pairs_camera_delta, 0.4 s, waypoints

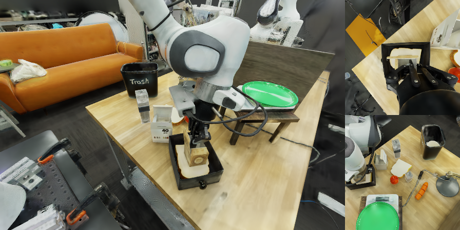R 66 95 470, -20 84 50, -17 -53 83, 7. Camera 445, 1 -77 -63

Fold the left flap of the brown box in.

position x=-3 y=-10 z=-15 rotation rx=+17.3 ry=-1.7 rz=+2.3 grip=+1
